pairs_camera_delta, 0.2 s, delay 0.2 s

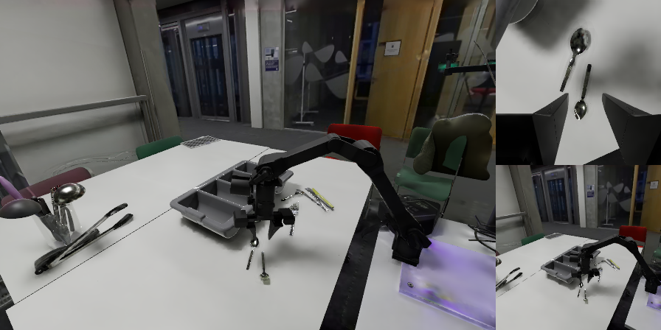R 46 231 712, -4 94 35, 99 -2 15, 42. Camera 593, -5 -91 -40

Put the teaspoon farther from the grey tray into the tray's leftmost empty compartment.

position x=-6 y=+36 z=+7 rotation rx=-1.8 ry=+9.4 rz=-2.1 grip=+1
